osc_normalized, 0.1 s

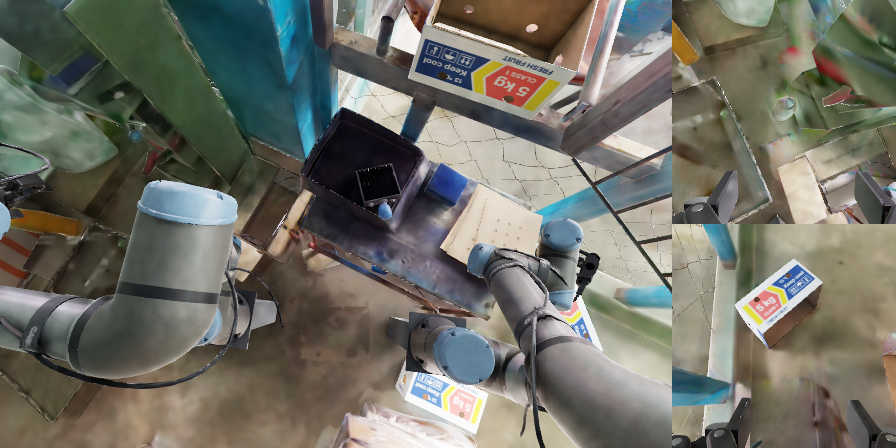R 233 -608 638, -18 -43 -88, -92 39 0, 72. L 220 704 887, 34 9 -94, 72 -67 19, 88. Camera 80 -9 1626, 22 3 -97, 12 -99 0

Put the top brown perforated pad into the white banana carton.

[0.002, -0.002, -0.018, 0.000, 0.000, 0.000, -1.00, 0.000, 0.000, 0.000, 0.000, 0.000, 0.000, -1.00]
